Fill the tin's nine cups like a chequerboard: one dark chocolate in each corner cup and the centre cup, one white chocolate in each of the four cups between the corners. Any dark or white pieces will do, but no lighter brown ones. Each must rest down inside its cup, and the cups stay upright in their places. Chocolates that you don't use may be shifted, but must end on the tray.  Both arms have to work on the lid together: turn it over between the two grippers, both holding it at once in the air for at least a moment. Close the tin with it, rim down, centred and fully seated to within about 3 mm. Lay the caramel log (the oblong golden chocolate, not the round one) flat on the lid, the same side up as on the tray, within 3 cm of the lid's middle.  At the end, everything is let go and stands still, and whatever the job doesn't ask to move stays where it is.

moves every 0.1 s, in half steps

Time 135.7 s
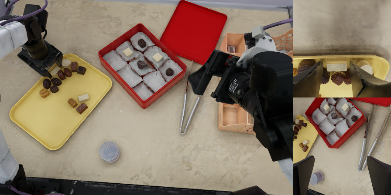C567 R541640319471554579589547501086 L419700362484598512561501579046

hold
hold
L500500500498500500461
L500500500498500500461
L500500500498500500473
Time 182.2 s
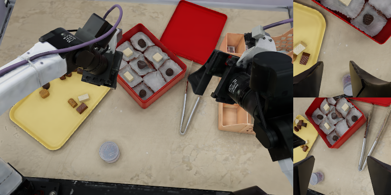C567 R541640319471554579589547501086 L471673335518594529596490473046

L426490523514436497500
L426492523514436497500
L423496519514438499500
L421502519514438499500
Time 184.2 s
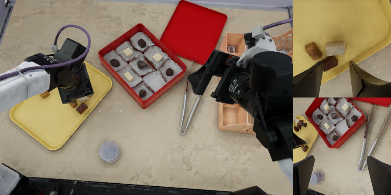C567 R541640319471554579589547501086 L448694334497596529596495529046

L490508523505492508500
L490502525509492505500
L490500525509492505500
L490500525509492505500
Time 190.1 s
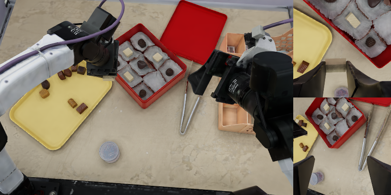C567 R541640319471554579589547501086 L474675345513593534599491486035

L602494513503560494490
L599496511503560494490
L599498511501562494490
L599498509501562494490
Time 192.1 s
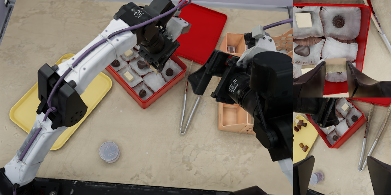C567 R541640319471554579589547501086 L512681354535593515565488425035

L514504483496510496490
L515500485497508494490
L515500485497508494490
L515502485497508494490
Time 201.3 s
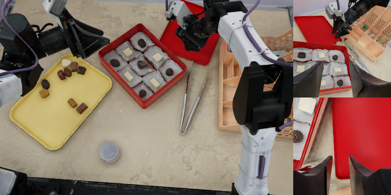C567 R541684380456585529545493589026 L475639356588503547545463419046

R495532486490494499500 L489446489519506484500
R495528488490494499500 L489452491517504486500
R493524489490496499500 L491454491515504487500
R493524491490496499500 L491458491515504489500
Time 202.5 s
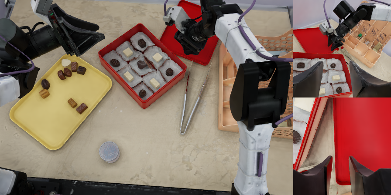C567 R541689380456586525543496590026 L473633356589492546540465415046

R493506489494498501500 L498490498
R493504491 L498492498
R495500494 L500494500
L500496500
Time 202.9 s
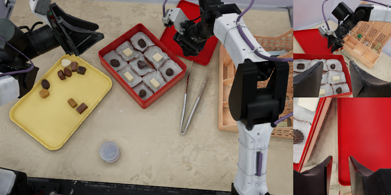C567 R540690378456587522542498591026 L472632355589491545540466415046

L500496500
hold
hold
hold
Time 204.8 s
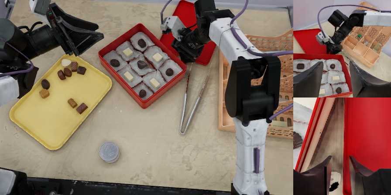C567 R539699376456589515542505591026 L472631355589491545540466415046

R493498515
R495500515
R495498515
R495498515
R495500511
R497498506
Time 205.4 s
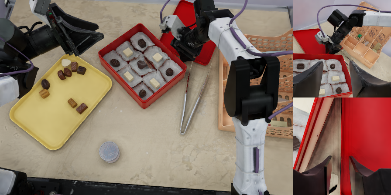C567 R538699378456588517541503591026 L472631355589491545540466415046

hold
hold
hold
hold
R502500500498500500474
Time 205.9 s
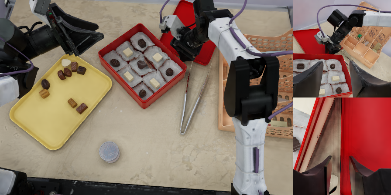C567 R538699378456588517541503591021 L472631355589491545540466415046

R502500500498500498474
R502500500498500498484
R503502494
R503502494
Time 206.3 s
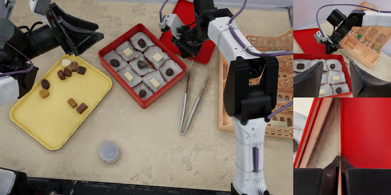C567 R538699379456588518541502591002 L472631355589491545540466415046

R503502494
R504478496502500500499
R502454500508500499499
R502412504518500500499
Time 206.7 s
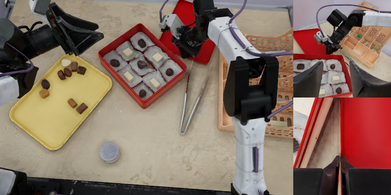C567 R538699379456588517541503591002 L472631355589491545540466415046

R501370506526500502499
R501330512537500505499
R500348518537500505499
R498346520539500504499
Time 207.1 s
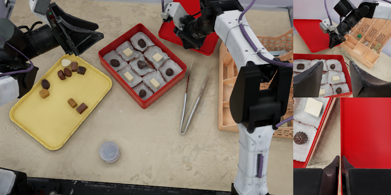C567 R538681379455585527541493591002 L472631355589491545540466415046

R489372507541496504499
R480382498547492506499
R467388491557486507499
R456384498567480510499
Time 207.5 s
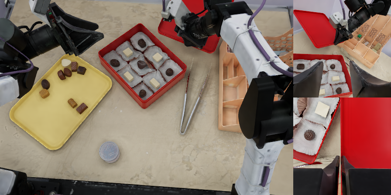C567 R536672374453581534539485591002 L472631355589491545540466415046

R447388509575476511499
R445398513577476511499
R443408511580474513499
R441410510580474513499
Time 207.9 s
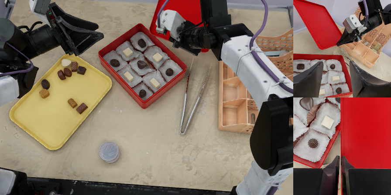C567 R529667369446571546531466589002 L472631355589491545540466415046

R438408508582474512499
R435404510584474514499
R434404506586474514499
R434406502586474514499
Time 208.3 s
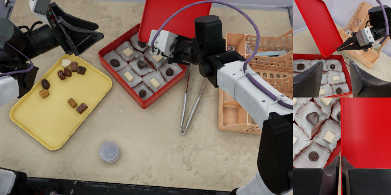C567 R521666365438557554523447582002 L472631355589491545540466415046

R438406502584476514499
R442404503580478515499
R452400506574482515499
R460400506568486514499
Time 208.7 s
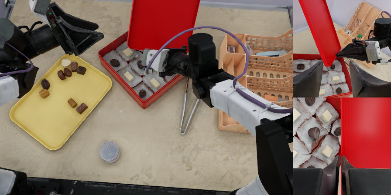C567 R513665362431544558517432572002 L472631355589491545540466415046

R466402505562488514499
R472408503557490513499
R474414500551490511499
R480422500545492510499
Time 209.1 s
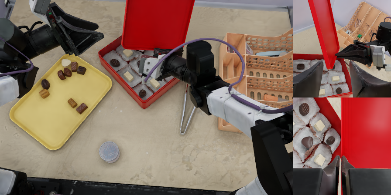C567 R509661362427534560516423562002 L472631355589491545540466415046

R482428498543492510499
R482434496541492508499
R483440494539492508499
R486444497535494507499
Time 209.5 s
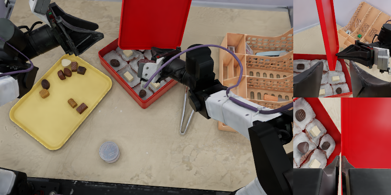C567 R507659361425527560515419556002 L472631355589491545540466415046

R490446499531496507499
R494452501527498506499
R496458500523498506499
R498462500520500504499
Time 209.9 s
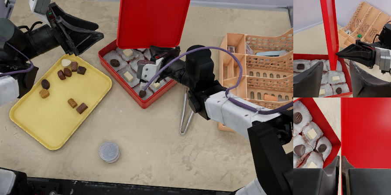C567 R506657360424525560516417553002 L472631355589491545540466415046

R498462500520500504499
R498462500518500504499
R498462504518500504499
R501464506515500505499
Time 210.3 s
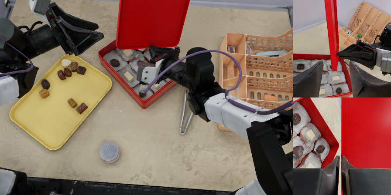C567 R506656360424522561516415550002 L472631355589491545540466415046

R500470504513500505499
R502480502506500503499
R502488500
R502494500
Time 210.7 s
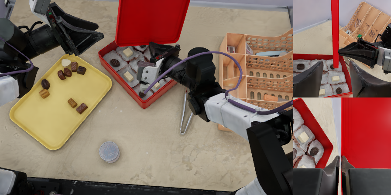C567 R506653360423518562517413546002 L472631355589491545540466415046

R502496500
hold
hold
hold
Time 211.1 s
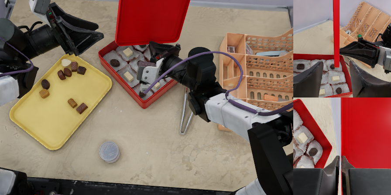C567 R506652360423517561517413546002 L472631355589491545540466415046

R500504500
R500504500
R500504500
hold
R500504500
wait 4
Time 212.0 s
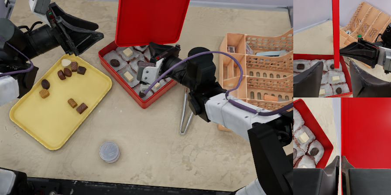C567 R506653360423518561516413546002 L472631355589491545540466415046

hold
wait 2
L525498512
L544494522
L547496526
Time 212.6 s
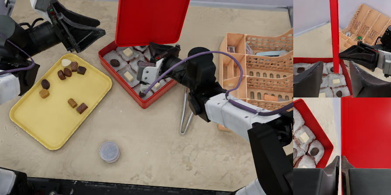C567 R506653360423518561516413547002 L474629356589490545539467414046

L551510527
L541520526492496501500
L537520529492494503500
L532516525494494503500
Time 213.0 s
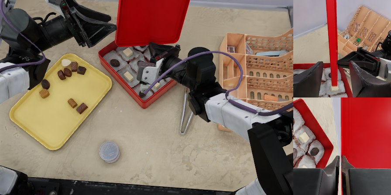C567 R506653360423518561516413547002 L481628359589489544538466414046

L524516520496496502500
L520516518
L520518516
L522516516
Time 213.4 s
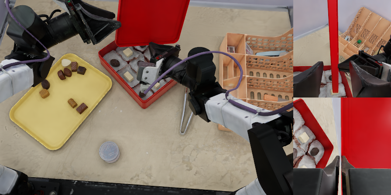C567 R506653360423518561516413547002 L484628361589489544539466414046

L524516516
L524516516
L519518514
L513520511496498504500
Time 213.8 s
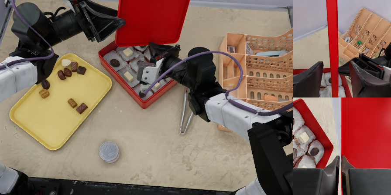C567 R506653360423518561516413547002 L486627362589489544539466414046

L509520507
L507518507
L507518507
L507518505
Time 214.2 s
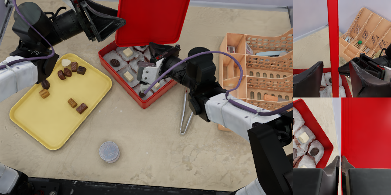C567 R506653360423518561516413547002 L486627363589490545539466414046

L507516505
L506512503
L502506502
hold
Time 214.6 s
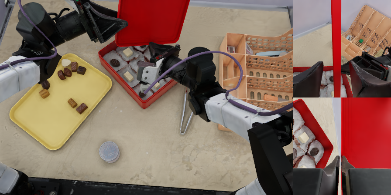C567 R506652360423518561516413546002 L487630363589492545540465415046

hold
hold
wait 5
L500498498500500498460
L500496498500500498460
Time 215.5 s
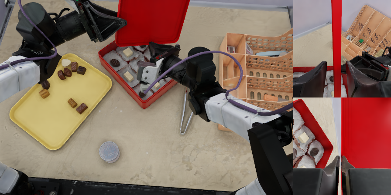C567 R506652360423518561517413546002 L487630363589492545540465415023

L500498498500500498467
L500498500500498498490
L500498500500500498490
L500498500500498498490
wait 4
R500500500500500500517
R500502500500500500517
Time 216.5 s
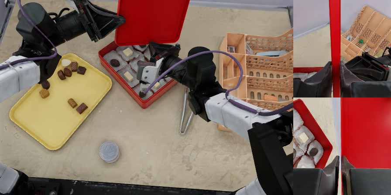C567 R506652360423517561517413546009 L487630364588491546541465416012

R500502498500500500515
R502508498 L500500496
R502512496 L501502494
R502512498 L499502494
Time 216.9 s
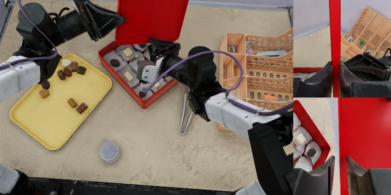C567 R505651361423516562517412545018 L487630364588491547541464416012

R502512496 L501502494
R513502471 L501500494
R525492445 L500498496
R526492439 L500498496
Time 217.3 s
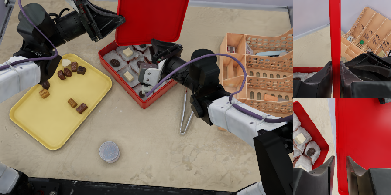C567 R506649358423515562518412544018 L487630364588491547541464416012

R534494433486506503500
R540504434477512508500
R542526436467514511500
R545526444461520516500
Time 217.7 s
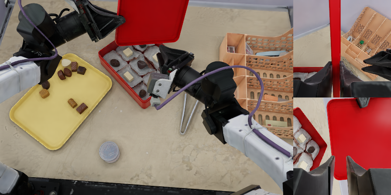C567 R512640346424510564524413543018 L487630364588491547541464416012

R546528453456524522500
R546538459448528525500 L498500496513502507490
R547542463444530527500 L496504496523502510490
R545544470445530529500 L495508494536504517490
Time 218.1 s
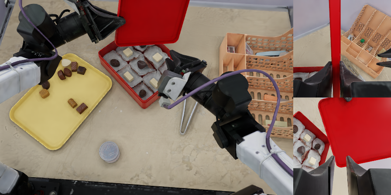C567 R519636340429509570540424551018 L487631363589492545541469414012

R546550472443532530500 L493510495544504520490
R544554474441532530500 L492508497550504521490
R544554472441532530500 L490510497554502523490
R544550474443532530500 L488510497554502523490
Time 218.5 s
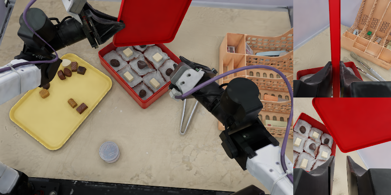C567 R524636335436512576558442557018 L487633362591492541540491409012

R544544474445532529500 L490510497557502525490
R544536476447534529500 L488508497557502525490
R546528478449534531500 L490506497556502523490
R548518479451534531500 L488508497556502523490
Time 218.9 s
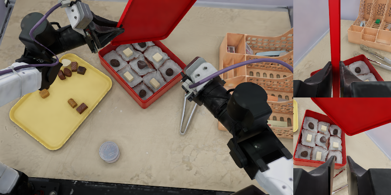C567 R530638329444518581572463559018 L487637360593493537537517409012

R548518479451536531500 L488506497556504523490
R548518479449534531500 L488506497558504523490
R546520478449534531500 L488508497558502523490
R546524478451532531500 L486512497557502525490
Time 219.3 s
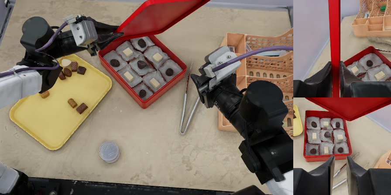C567 R536636325452524584584486552018 L486640359595495532531542415012

R542526476454530528500 L484514500557502525490
R534526479460526524500 L484512500557502525490
R527524483465522517500 L484518500555502525490
R519524492473516511500 L482526500553500525490
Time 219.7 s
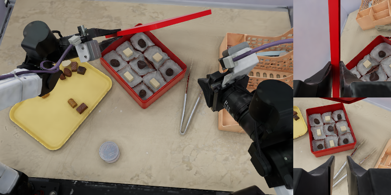C567 R539636321457530585589503545018 L486642358596496528524566429012

R514524499480512506500 L482530500551500525490
R512522503486510501500 L482534502551500525490
R510518503490508501500 L482534502551502525490
R511516505490506499500 L482538502551502525490
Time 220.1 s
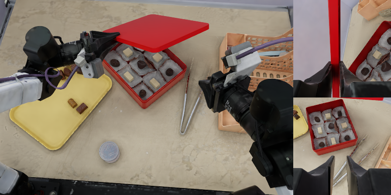C567 R540637320458533585590506542018 L485645357596500527515584448012

R509516505492506499500 L482546502549502526490
R509512505494504499500 L484560502547502528490
R506506503 L486570503547502528490
R504504504 L486584505543502528490
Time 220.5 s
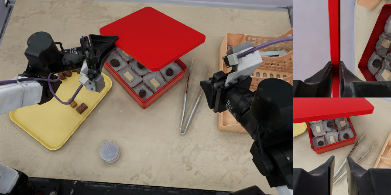C567 R541638320460534585591507541018 L484648356597502526506595468012

R500504502 L489592507536502525490
L489582507530502521490
L489564507530500517490
L489548507527500513490
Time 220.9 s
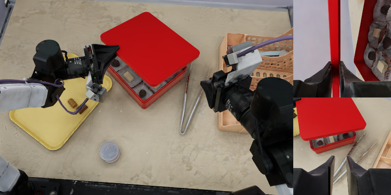C567 R541639320460535585591507540018 L483660355596509525495599485012

L489540507523500512490
L489540509517500510490
L489538509513498509490
L489538509511498509490
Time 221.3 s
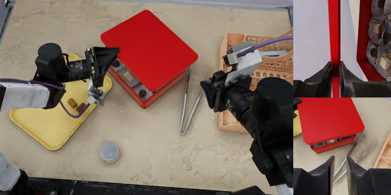C567 R541639320460535585591507540018 L483663355596509525491600496012

L489542507509498507490
L489542509509498509490
L489540509507498507490
L489532509503498506490
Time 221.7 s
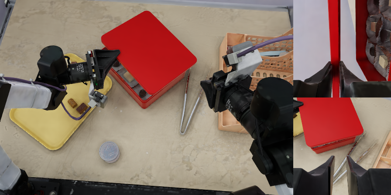C567 R541639320460535585591507540018 L483666355596510525489599501012

L489526509
L489524507496496504490
L489524507496496504490
L489526507494496505490
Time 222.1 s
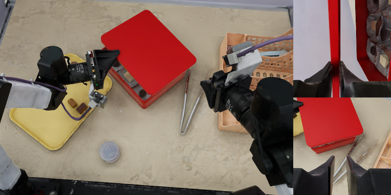C567 R541639320460535585591507540018 L483666355596510525489599503012

L491524507494496503490
L492520505494498503490
L496512502
hold
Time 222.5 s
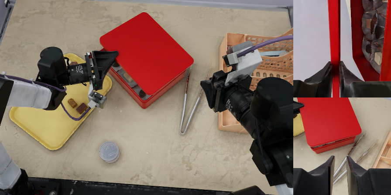C567 R541639320460535585591507540018 L481669356596512526487599501012

hold
hold
hold
hold
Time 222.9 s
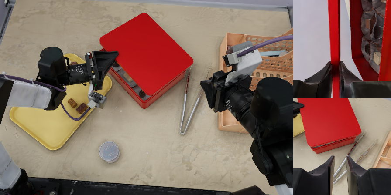C567 R541639320460535585591507540018 L481669356596512526487599500012

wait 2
L500496502
L502496502
L500496502
L496508500504500498490
L490520497506502497490
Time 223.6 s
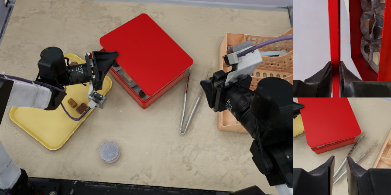C567 R541638320460535585591507540018 L481670356596512526487599500012

L490534497508502497490
L491546493506502497490
L499542490506504497490
L503534488508506497490
